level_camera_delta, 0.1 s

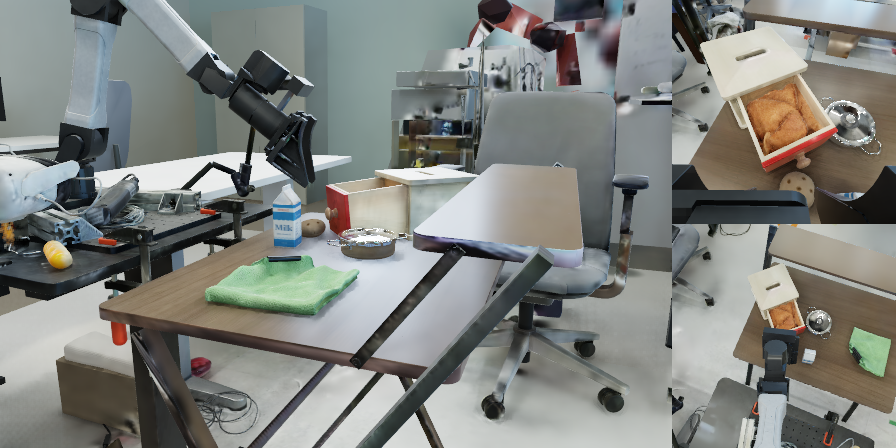R -57 148 1033, 78 61 -14, -16 -2 -99, 61. Camera 250, 0 22 98, 100 0 0

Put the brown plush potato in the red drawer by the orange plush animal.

R473519499499516494505
